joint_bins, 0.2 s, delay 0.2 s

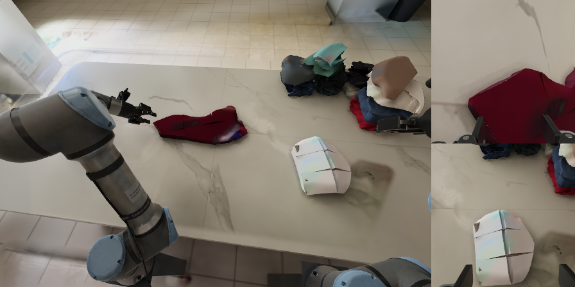R joints -71 -53 -111 -76 81 16, 380 -406 435, 50 0 -87, 1 -100 1, 87. L joints -51 -121 -99 -65 47 26, 639 460 77, 29 -64 -71, 19 -69 70, 64. Camera 7 4 875, 54 11 -84, 13 -99 -4

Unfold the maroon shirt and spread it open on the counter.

128 128 128 128 128 128 254 128 132 131 122 132 127 255
